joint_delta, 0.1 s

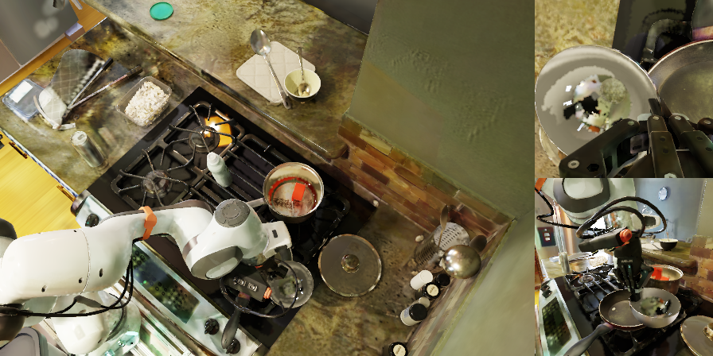R joints -18 -19 -18 -146 -23 137 -32, 359 -305 179, 4 -25 -97, -20 95 -26, 3. Camera 153 -486 1297, 34 30 -89, 64 -77 -1

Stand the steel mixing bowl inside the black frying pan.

R512449535457495487540498
